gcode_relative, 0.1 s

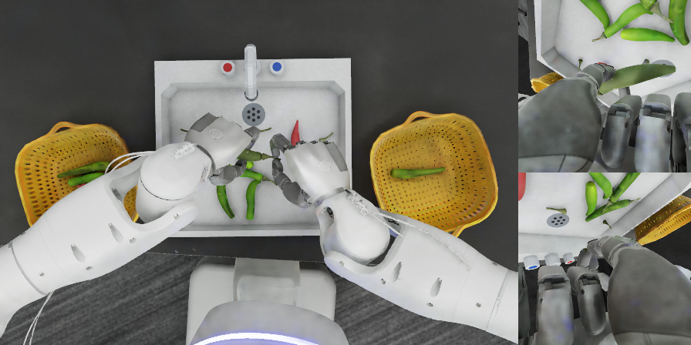R 449 -22 131, 15 46 -87, -99 10 -11, 2, tips -41 -89 189, -40 -97 188, -24 -75 101, -4 -76 95, 16 -83 86. L 454 30 118, -14 -19 -97, 97 -24 -9, 17, tips -42 80 196, -42 105 195, -21 73 101, -1 75 98, 17 80 87. Camera 435 -1 856, -2 1 -100, 1 -100 -1

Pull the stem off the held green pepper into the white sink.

T1 G91 G1 X-0.2 Y-2.1 Z0.4 A0.0 B0.0 C0.0 S1.7
T2 G91 G1 X0.0 Y0.0 Z0.0 A0.0 B0.0 C0.0 S17.1
